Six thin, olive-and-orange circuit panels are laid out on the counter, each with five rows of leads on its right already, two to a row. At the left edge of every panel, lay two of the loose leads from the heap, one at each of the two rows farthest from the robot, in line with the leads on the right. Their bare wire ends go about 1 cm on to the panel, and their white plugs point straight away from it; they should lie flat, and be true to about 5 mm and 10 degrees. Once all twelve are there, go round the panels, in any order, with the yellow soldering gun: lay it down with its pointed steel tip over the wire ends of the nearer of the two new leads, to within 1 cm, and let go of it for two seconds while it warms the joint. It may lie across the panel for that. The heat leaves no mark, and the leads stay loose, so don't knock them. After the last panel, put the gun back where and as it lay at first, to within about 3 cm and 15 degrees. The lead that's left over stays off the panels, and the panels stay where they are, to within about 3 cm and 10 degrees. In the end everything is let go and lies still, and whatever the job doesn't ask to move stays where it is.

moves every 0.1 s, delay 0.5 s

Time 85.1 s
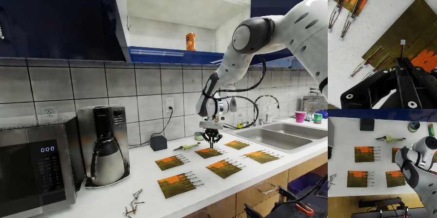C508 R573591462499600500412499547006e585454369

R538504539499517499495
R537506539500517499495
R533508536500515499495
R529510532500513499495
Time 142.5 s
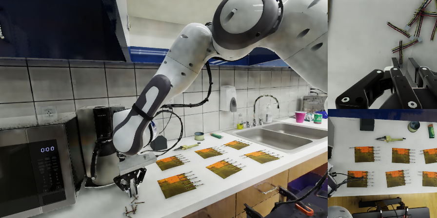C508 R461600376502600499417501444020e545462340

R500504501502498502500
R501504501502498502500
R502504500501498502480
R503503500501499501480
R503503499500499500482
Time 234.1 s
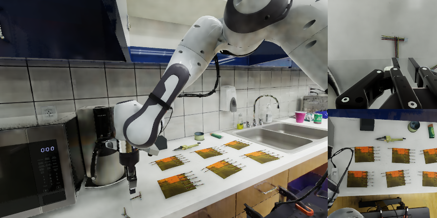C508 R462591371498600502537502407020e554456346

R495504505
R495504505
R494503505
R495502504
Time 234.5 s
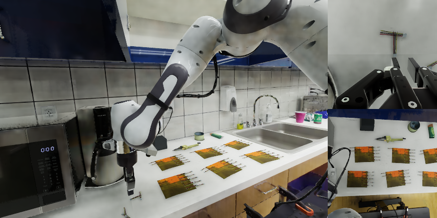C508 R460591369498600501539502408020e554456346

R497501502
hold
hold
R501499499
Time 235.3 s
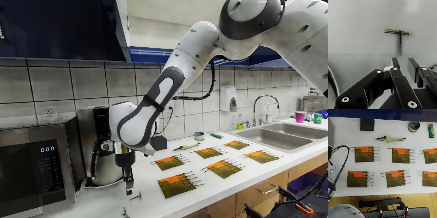C508 R459592371500600500540500409020e552459348

R502499499
R502499499
R502499500
R506505501
R510512502
R512516503
R511519504
R506519505
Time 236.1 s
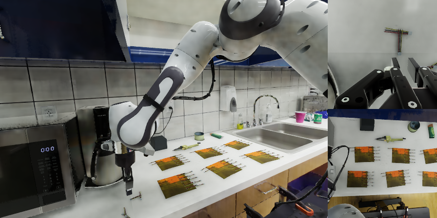C508 R459592371500600499540499408020e552459348

R502518505502499502500
R499516504502499503500
R497514504502499503500
R496513504502499503500
R496512505503499503500
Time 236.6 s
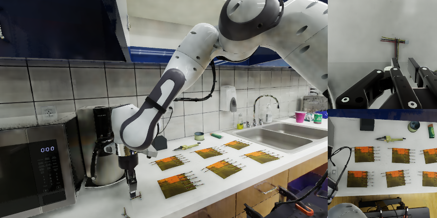C508 R462595371502600498540498408020e552459348

R496509505503499503500
R496508505503499503500
R496506505503498502500
R496506505503498502500
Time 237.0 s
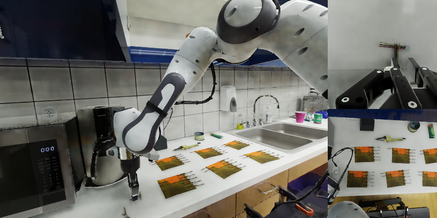C508 R464599371502600498539497408020e552460349

R496505505503499502500
R496505505503499502500
R496505504503499502480
R497504501502500501480
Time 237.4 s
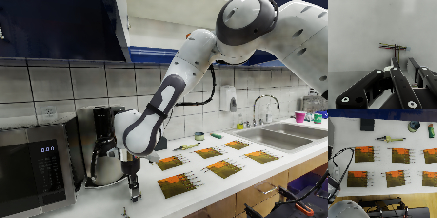C508 R464600371502600497539497408020e551461350

R498503499501500501482
R500503497500501500492
R500503497
R501503498
R501503498
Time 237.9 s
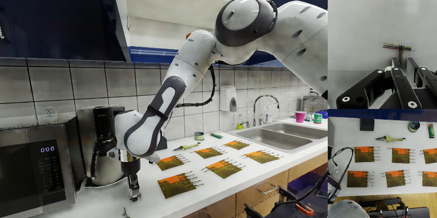C508 R463601372500600499541499409013e551462350

R501503498
R501503498
R501503498
R501503498
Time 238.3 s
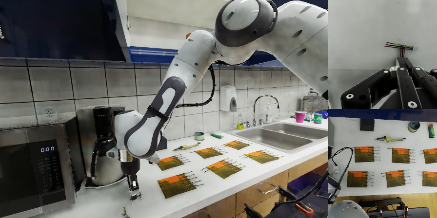C508 R462601373500600500541500409005e551462349

R501498498
R501494498
R501488498
R501482498
R501473498
R501465498
R503467499
R506472499
R509478499
R509483499498501498496
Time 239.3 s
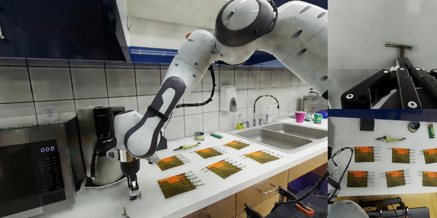C508 R462600372500600500541500409005e551461349

R509484499498501498496
R507486499
R505489500
R503494500
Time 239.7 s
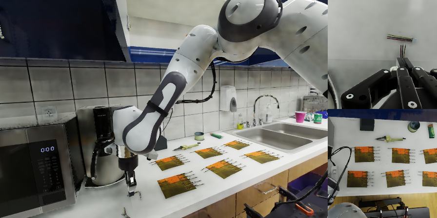C508 R460596372498600501541502409005e552459348

R502499500
hold
R499503500
R498502500
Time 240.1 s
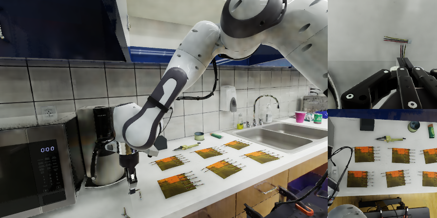C508 R462593372499600500540501408005e553457348

R497501501
R497501501
R497501501
R497501501
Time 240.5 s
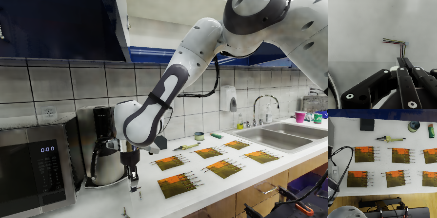C508 R463591372500600500540500408005e555456347

R497501501
R497501501
R504501508
R510501515
R520501525
R528501532
R533501534500501500496
R535500534
R536498533
R536496532
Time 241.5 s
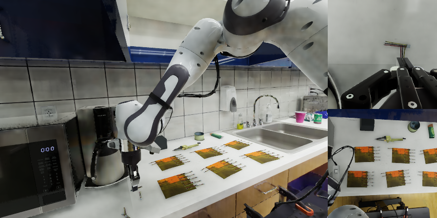C508 R464592374500600500541500409005e555456348

R536495532
R536495532502501501496
R536495533
R536496532
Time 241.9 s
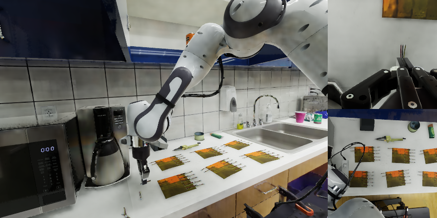C508 R473593385501600498540498408005e559456353

R536496533
R536497533
R536496533502501502496
R536496533
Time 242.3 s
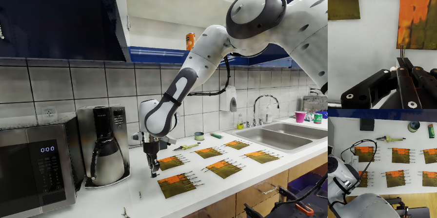C508 R483593396501600498539498408005e564454356

R536496532
R536496532
R535497532
R534497532502501501496
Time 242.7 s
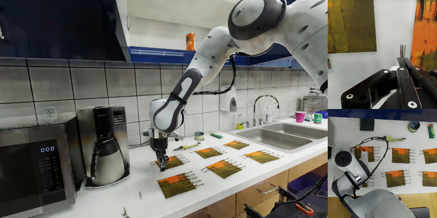C508 R493593407501600498538498408005e568454359

R534497533
R533497534
R532496536
R531496537
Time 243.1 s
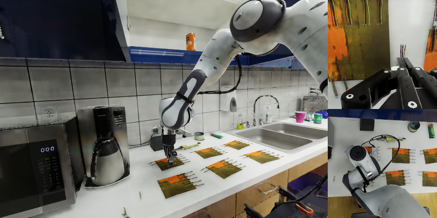C508 R503593418500600498538498407005e573453362

R530497538501501500496
R530499538
R530501537
R531503537
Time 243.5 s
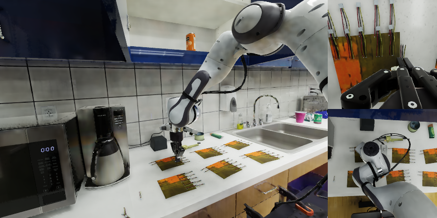C508 R514593428500600498537498407005e578453364

R531504537
R531505537
R528507536499501499496
R525509532
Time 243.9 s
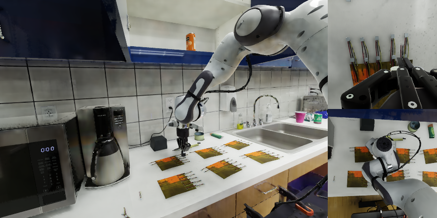C508 R523591439499600500536500407005e582454367

R520509527
R515512521
R510514516
R507514513
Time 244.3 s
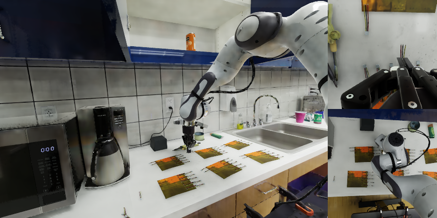C508 R533591450499600500536501407005e586456370

R506513511
R505511510
R504510508
R503511506
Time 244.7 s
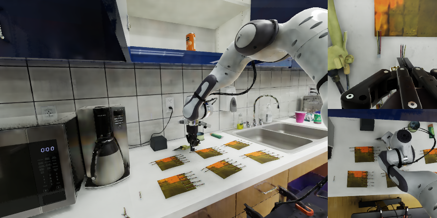C508 R540593457499600500535501406005e588459374

R502512505
R502511505
R502509506
R502506506
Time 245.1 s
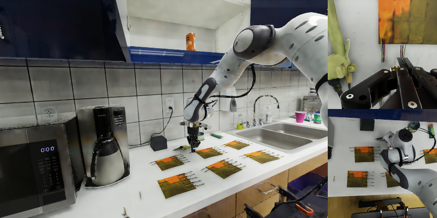C508 R541596459499600500535500406005e588461376

R501504506
R501503506
R501503505
R501503504
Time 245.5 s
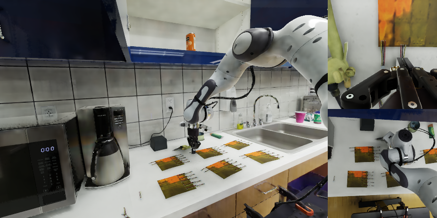C508 R541599459499600499535499406005e588463377

R501503503
R500502502
hold
hold
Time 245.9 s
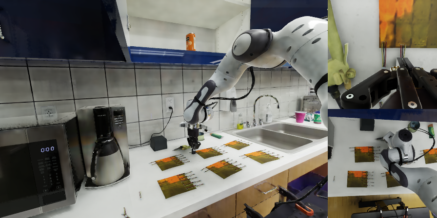C508 R542599460499600499535499406005e588464378

hold
hold
hold
hold
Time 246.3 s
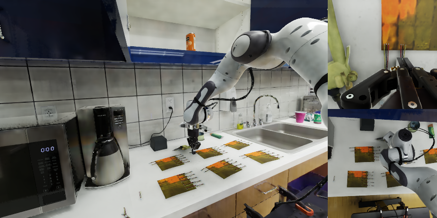C508 R542600460499600499535499406005e587464378

hold
hold
R500499499500501500516
R500499499500501500516
R500499499500501500515
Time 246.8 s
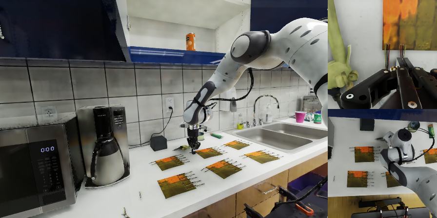C508 R542600461500600499535499406005e587465378

R500499499500501500506
hold
hold
hold
hold
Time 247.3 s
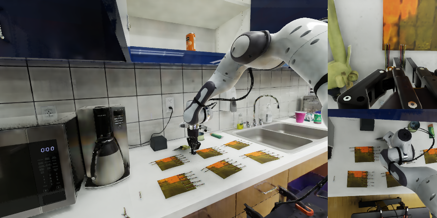C508 R542600461500600499535499406018e587465378

hold
hold
hold
R499490498500498500500
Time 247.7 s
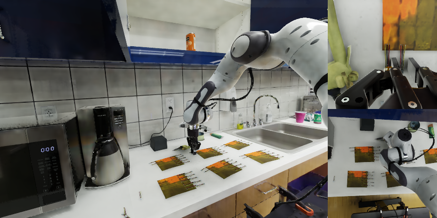C508 R542600461500600499535499406021e587464378

R498480496500496500500
R489475485500491500500
R482474473500486500500
R477480461499482500500
R475486455498481499500
R475491453498480499500
R475495454499480499500
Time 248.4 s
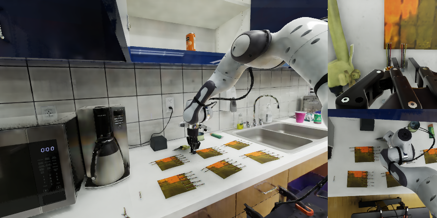C508 R542599461500600500535500406021e587464378

R476496456499480500500
R475497458500480500500
R475497459501480501500
R474497460501480501500
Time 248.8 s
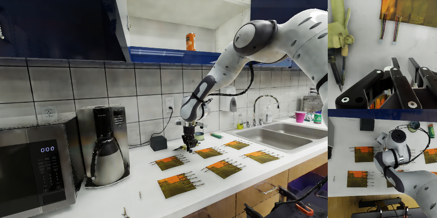C508 R533593453500600500549501413021e586459373

R474497460501480501500
R474496460501480501500
R473496461501480502500
R473496461500480502500
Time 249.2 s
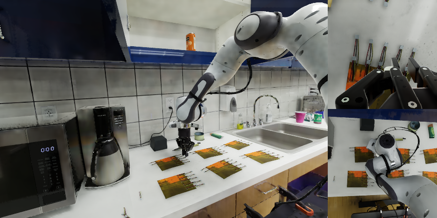C508 R524593440501600499564498423021e584456370

R473497461500480502500
R473497462501480501500
R473497462501480501500
R473497462501480501500
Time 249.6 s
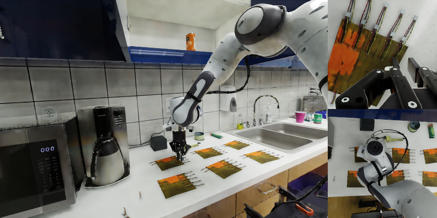C508 R515593428501600499577498436021e581454366

R472497462500480502500
R472497463500480502500
R472497463500480502500
R472497463501480501500
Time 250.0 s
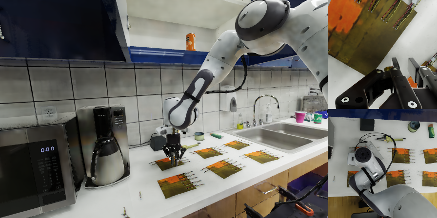C508 R506593417501600499588498452021e578452364

R472498463500480501500
R472498463500480501500
R472499463500481501500
R472500463500481501500
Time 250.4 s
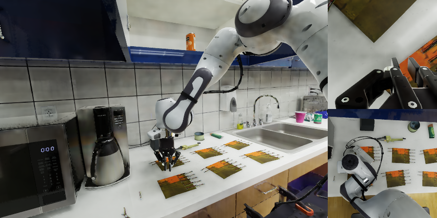C508 R497593405501600499595498469021e575452361

R472501463499480500500
R472503464499481500500
R480503474498485500500
R482504479498487500500
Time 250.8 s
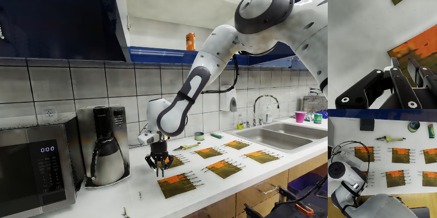C508 R488592393501600500599499487021e571452359

R483504484498488499500
R483504485499489499500
R483503486499490499500
R487503490498493499500
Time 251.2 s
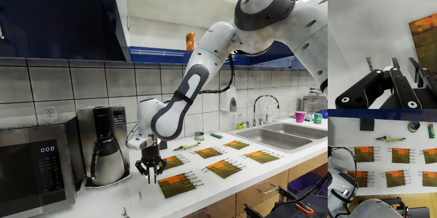C508 R480591382500600501600500504021e568452356

R489503492498494499500
R490503494498494499500
R490503494498494499500
R490503492498494499500
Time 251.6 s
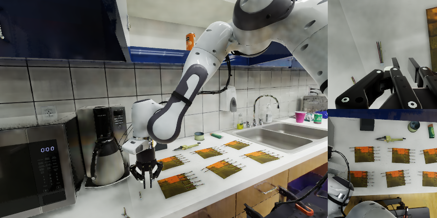C508 R477591377500600501599500513021e566452356

R489503492499494499500
R490503492499494499500
R491503494499495499500
R494503497498496499500
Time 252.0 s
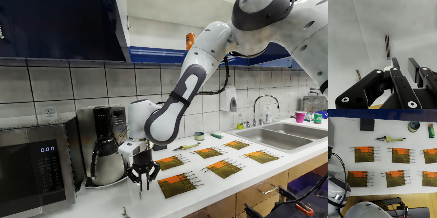C508 R474591373499600501598500519021e565453355

R495502499498497499500
R496502500498497498500
R496502500498497498500
R496503499498498499500
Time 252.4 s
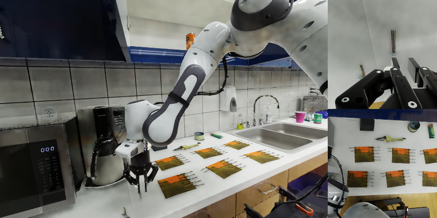C508 R472591371499600501597501522021e564454355

R496503499
R498503499
hold
hold
